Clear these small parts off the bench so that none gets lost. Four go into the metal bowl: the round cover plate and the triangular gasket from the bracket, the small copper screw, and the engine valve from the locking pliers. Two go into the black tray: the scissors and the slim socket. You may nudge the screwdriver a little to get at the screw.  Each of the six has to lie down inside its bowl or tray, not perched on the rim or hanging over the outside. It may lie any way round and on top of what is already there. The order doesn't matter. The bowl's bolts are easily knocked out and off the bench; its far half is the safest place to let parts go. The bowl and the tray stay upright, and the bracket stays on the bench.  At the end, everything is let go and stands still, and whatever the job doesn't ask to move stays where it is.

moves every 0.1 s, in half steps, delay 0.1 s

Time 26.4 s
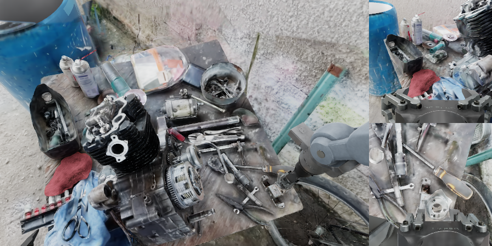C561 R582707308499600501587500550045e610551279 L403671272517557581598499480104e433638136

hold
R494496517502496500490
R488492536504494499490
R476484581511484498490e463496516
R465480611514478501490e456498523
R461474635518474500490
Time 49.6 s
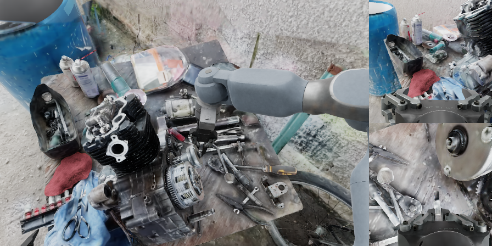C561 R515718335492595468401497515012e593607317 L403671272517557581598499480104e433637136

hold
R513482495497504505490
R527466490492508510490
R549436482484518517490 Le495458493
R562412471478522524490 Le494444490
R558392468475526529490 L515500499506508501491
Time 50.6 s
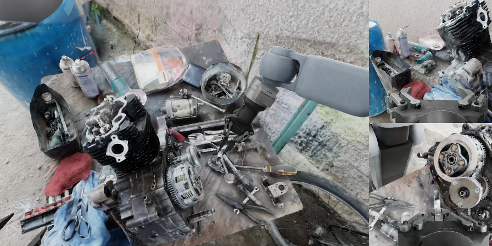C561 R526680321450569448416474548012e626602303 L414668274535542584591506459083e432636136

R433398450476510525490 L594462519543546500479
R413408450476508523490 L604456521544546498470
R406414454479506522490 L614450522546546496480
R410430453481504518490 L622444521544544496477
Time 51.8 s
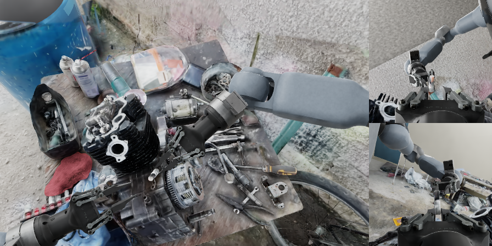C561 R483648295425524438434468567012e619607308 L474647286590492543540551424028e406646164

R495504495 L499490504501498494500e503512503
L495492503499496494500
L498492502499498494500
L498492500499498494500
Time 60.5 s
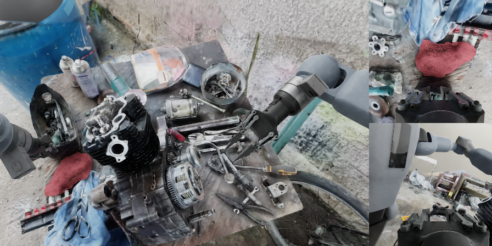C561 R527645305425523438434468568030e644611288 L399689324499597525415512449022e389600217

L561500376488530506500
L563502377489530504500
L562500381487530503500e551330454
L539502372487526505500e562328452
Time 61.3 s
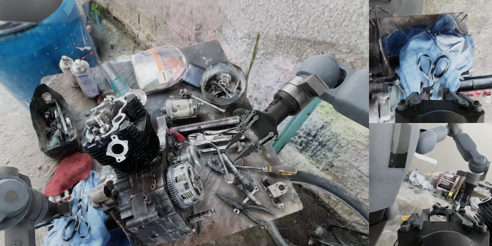C561 R527645305425523438434468568030e644611288 L418693281500600508402502480022e399576197

L512530484498506502500e506480526
L503520497e508476526
L501506494
hold
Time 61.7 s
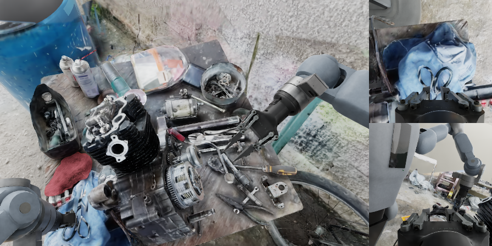C561 R527645305425523438434468568030e644611288 L420698277499600506401500484022e400573199

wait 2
L502520500500500500505
L502538500500498500505
L501542496e501490539
L498534498500498500500e511474543
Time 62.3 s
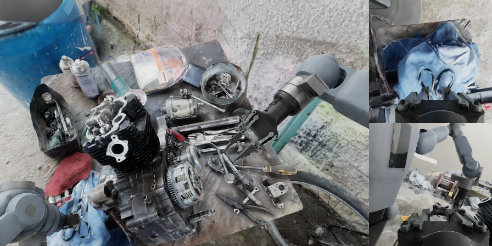C561 R527645305425523438434468568030e644611288 L421703277500600507401501483026e399575201

L497522497
L500514498
L498504502e511484517
Le511482515
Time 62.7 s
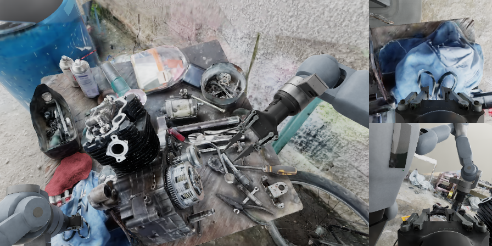C561 R527645305425523438434468568030e644611288 L421707277500600507402501483026e400572206

L496500499500500500479
L498502500500498500479
L498500500500498500486
L498500500500500500489
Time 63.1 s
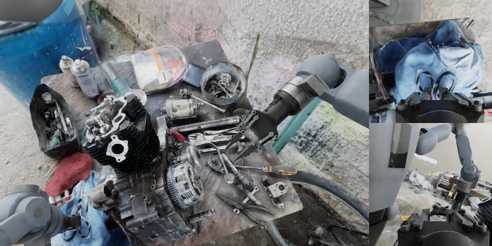C561 R527645305425523438434468568030e644611288 L420707277500600507402501482017e401570207

L500500500500500500489
L500500500500500500489
L500496500
L500494500
L500474498e533454509
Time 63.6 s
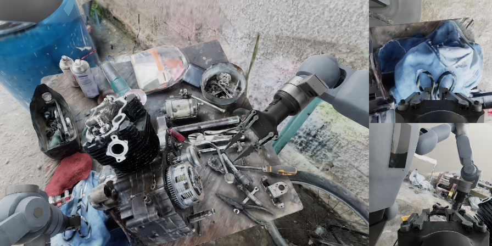C561 R527645305425523438434468568030e644611288 L420706277499600507402501482017e402569207

L501454496e551432503
L498452498
L503462495
L503480497e526472502
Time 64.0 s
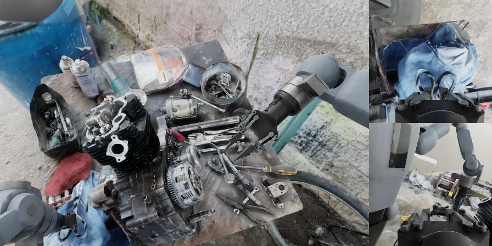C561 R527645305425523438434468568030e644611288 L420698277499600507402501482017e409560207

L502494500e518480510
hold
hold
hold
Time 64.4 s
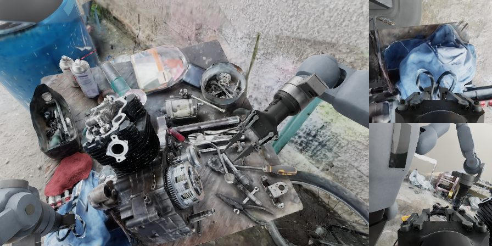C561 R527645305425523438434468568030e644611288 L420697277499600507402501482017e411557208

hold
L494496519500498500490
L485494538502496500490
L461486581507494504490
L449480609509490504490e516488573
L438476630511488505490e521488587
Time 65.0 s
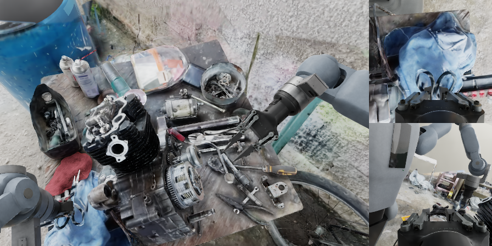C561 R527645305425523438434468568030e644611288 L417695287499600509402501479017e411558214

L434476637511488507490
L434476639511486505490
L436474639513488505490
L434476637513488505490
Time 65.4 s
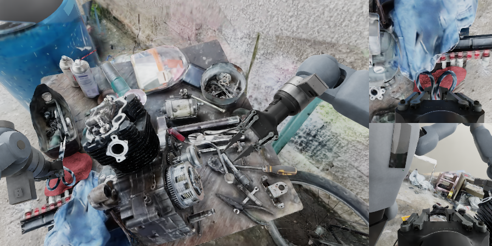C561 R527645305425523438434468568030e644611288 L403690317495598518405500469017e414559233

L437478635511488505490e519522586
L443488618509488504490e520524583
L450496604509490504490
L459510581507492504490
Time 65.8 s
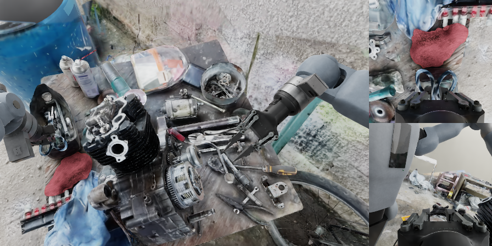C561 R527645305425523438434468568030e644611288 L394688338491597523407501463017e417563247

L465518572507494504490
L471532563505494503490
L473540555506494501490
L479550547504496501490
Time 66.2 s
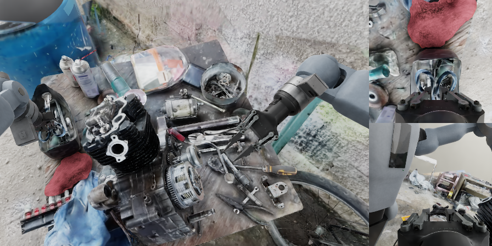C561 R527645305425523438434468568030e644611288 L388693352488596527409500459017e418571258

L479558536504496501490e508546547
L488564528
L486568517502496502490
L489554512
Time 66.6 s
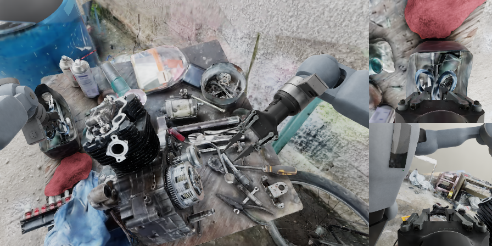C561 R527645305425523438434468568030e644611288 L385706358488595529410501457017e419580267

L496538509
L496514507502500500514
L499502504502500500513
L499498504500500500511
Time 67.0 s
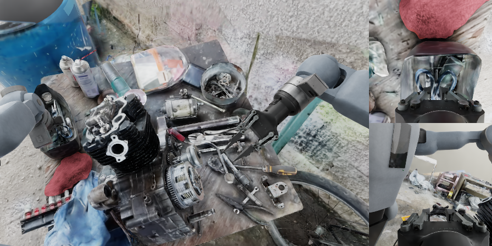C561 R527645305425523438434468568030e644611288 L384713359487595529410501456022e419585270

hold
hold
hold
hold
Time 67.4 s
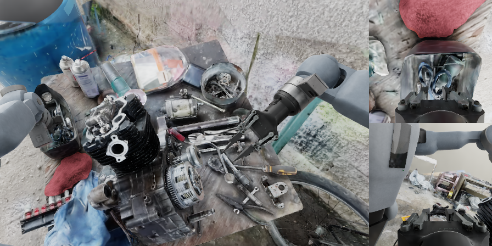C561 R527645305425523438434468568030e644611288 L384712360487595529410501456028e419585270

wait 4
L504482493
L507462487
L510428476
L515408462
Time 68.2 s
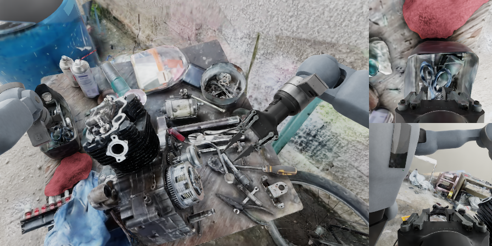C561 R527645305425523438434468568030e644611288 L385707358487595529410501456028e419580267

L524402450
L532408440
L532432440
L529450445
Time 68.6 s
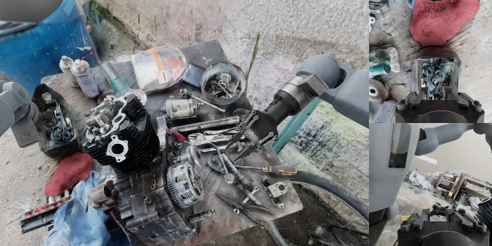C561 R527645305425523438434468568030e644611288 L390688349486595529410501456028e419566254

L520470455
L513480468
L506492483
L499498494
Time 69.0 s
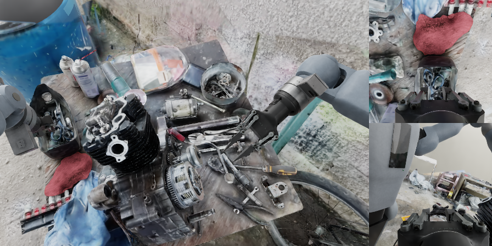C561 R527645305425523438434468568030e644611288 L394682341487595529410501456028e420559246

hold
hold
hold
hold
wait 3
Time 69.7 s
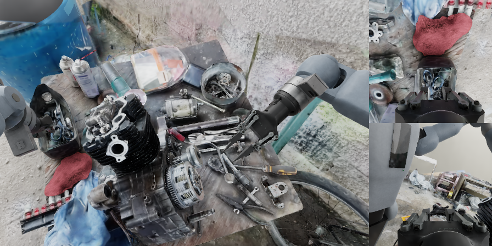C561 R527645305425523438434468568030e644611288 L394682341487595529410501456028e420559246

hold
hold
hold
hold
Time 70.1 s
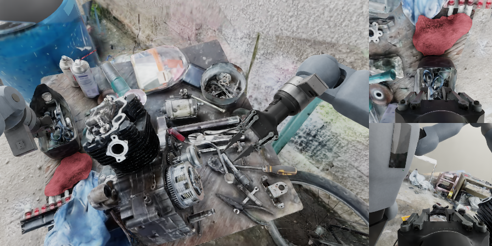C561 R527645305425523438434468568030e644611288 L394682341487595529410501456028e420559246

hold
hold
hold
hold
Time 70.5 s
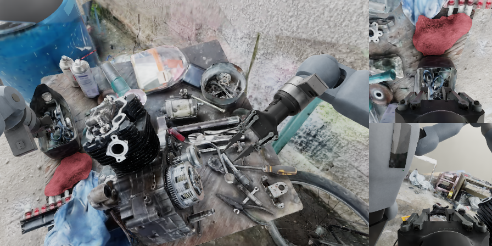C561 R527645305425523438434468568030e644611288 L394682341487595529410501456028e420559246

hold
hold
hold
hold
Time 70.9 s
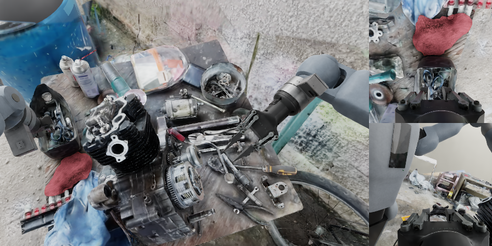C561 R527645305425523438434468568030e644611288 L394682341487595529410501456028e420559246

done
